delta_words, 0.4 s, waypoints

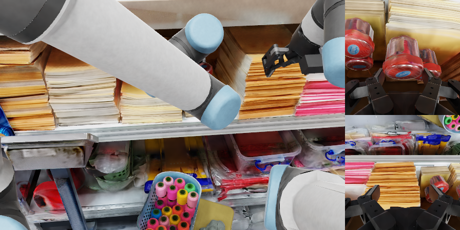R 270 371 594, -4 88 47, -100 0 -10, 85. L 3 449 742, -21 69 69, -97 -7 -23, 64. Camera 625, 0 65 76, 100 0 0

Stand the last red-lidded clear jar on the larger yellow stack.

R up 1 tipaway 0 open 1 L left 4 down 12 away 9 tipaway 0 open 21
